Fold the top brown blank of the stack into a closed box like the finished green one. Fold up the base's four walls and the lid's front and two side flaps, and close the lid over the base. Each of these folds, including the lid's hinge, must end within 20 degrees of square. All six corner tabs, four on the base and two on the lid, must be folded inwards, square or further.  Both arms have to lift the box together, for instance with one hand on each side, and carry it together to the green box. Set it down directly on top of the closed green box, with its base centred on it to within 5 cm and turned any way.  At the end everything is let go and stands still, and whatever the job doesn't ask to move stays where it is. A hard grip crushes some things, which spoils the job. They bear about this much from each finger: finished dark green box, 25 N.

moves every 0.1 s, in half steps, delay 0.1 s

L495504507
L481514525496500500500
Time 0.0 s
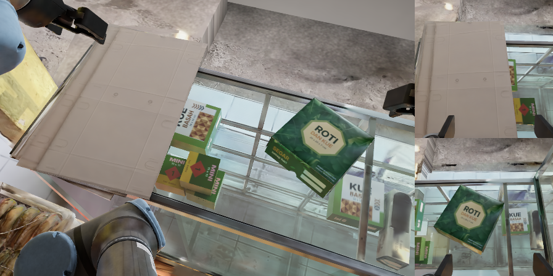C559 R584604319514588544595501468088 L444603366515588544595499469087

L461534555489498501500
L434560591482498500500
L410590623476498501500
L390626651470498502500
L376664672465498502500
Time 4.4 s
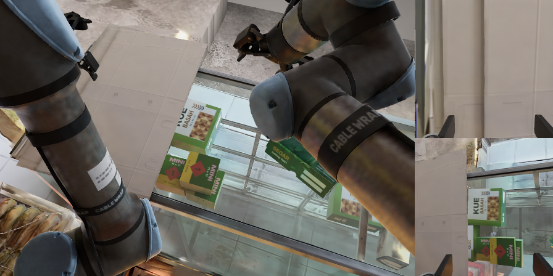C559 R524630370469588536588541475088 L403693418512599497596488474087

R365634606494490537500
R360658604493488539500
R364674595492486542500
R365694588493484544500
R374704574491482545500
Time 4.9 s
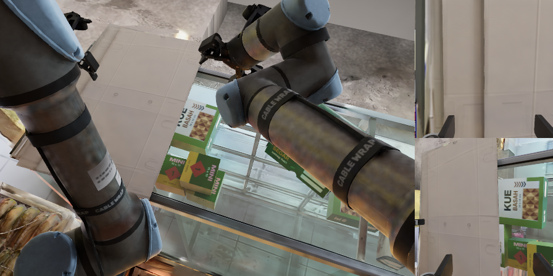C559 R502653388449581530579557478088 L403693418512599497596488474087

R391698555491484540500
R413678537493484535500
R435650522494488528500
R454610512497490521500
R473572504498494514500
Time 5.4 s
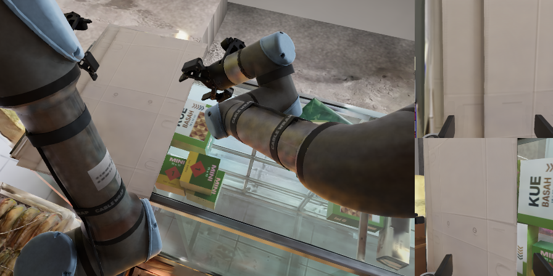C559 R486681396432570522568571481088 L403693418512599497596488474087

R486542503499496507500
R494522501
R496512502
R498506501
hold
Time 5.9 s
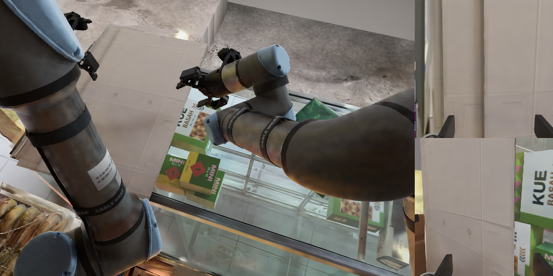C559 R483688396429567520565574482088 L403693418512599497596488474087

hold
hold
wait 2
L499502498500500500460
L500502496500500500460
L499504494498500501460
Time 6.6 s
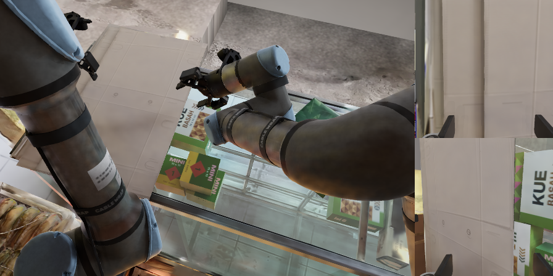C559 R483688396429567520565574482088 L403693418512599497596488474087

L499504494
L498502492500500500460
L499502494500500500471
L499502494500500500482
L499500494500500500482
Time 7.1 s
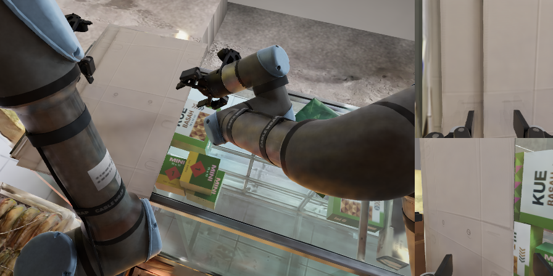C559 R483688396429567520565574482088 L403693417512599497596488474041

L499502494500500500494
L499502494
L499502494
L499500494
L499500494
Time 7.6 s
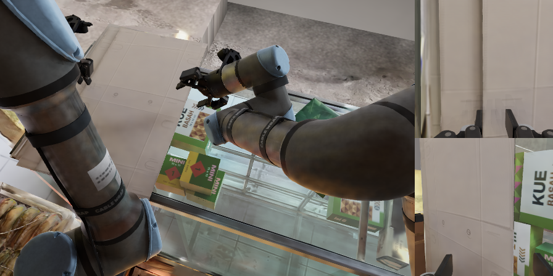C559 R483688396429567520565574482088 L403694417512599496596488474029

L499500494
L499502494
L499502494
L499502494
L497502495
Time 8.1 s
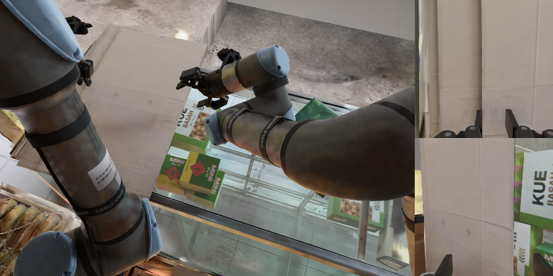C559 R483688396429567520565574482088 L403694416512599496596488473029

L497500495
L497502495
L499502494
L498502492
L498502492
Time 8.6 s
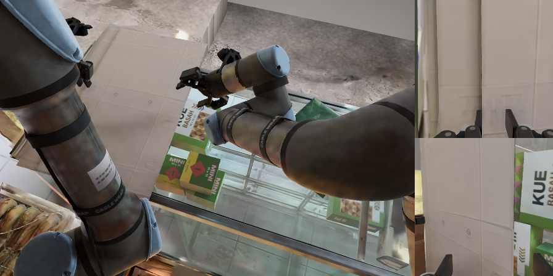C559 R483688396429567520565574482088 L403695415512599496596487474029

L499500494
L498502496
L499502498
L499504498
L499506498
